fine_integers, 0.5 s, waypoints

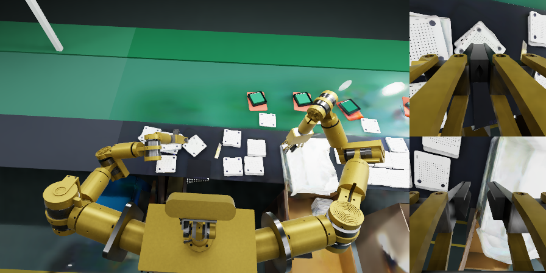R 431 -414 204, 11 -6 -99, 22 -97 8, 23. L 497 112 120, 45 -28 -85, -6 -96 28, 0. Camera -155 -5 1277, 51 1 -86, 5 -100 2
43052,-41351,20406,30464,3420,1623,2320,49742,11234,11970,27698,110,6764,0

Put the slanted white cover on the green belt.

43041,-41353,20378,30462,3421,1616,2356,49775,9274,10711,27561,-177,7109,0
